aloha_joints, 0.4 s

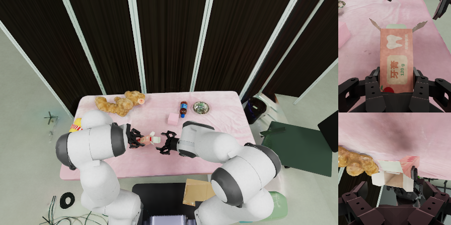R joints 28 -5 3 -157 130 139 -35, 371 66 173, 36 81 -47, -93 29 -21, 85. L joints -11 8 25 -148 -66 115 109, 394 180 114, 4 -81 -58, -100 -6 1, 44. Camera -116 16 1197, 57 0 -82, 3 -100 2
[-0.187, 0.148, 0.440, -2.579, -1.159, 2.001, 1.899, 0.51, 0.482, -0.095, 0.060, -2.744, 2.265, 2.419, -0.603, 1.00]

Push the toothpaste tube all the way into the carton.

[-0.269, -0.020, 0.378, -2.668, -1.119, 2.190, 1.738, 0.04, 0.482, -0.095, 0.060, -2.744, 2.265, 2.419, -0.603, 1.00]
